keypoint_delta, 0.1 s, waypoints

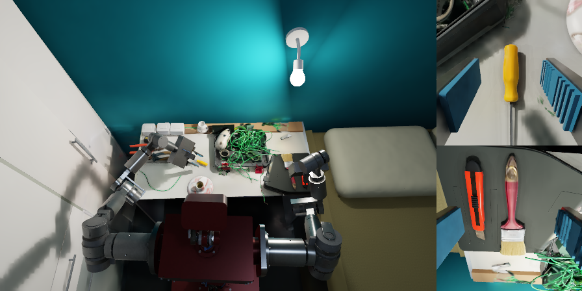R 361 1177 482, -2 98 17, -100 0 -8, 73. L -130 1288 614, 62 78 -1, -40 31 -86, 49. Camera 1344, -2 88 48, 100 2 0

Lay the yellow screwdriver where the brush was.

R499499501505500503496501499 L501505501505495510495502490
